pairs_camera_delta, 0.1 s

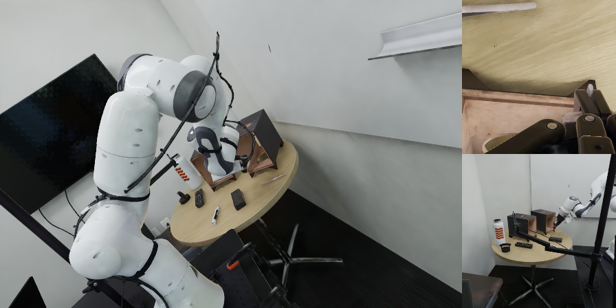R 58 72 1161, 56 42 71, -82 39 41, 4. Camera 579, -54 -77 -34

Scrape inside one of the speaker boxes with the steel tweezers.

position x=+7 y=+17 z=+10 rotation rx=-1.6 ry=+0.4 rz=+0.3 grip=-4
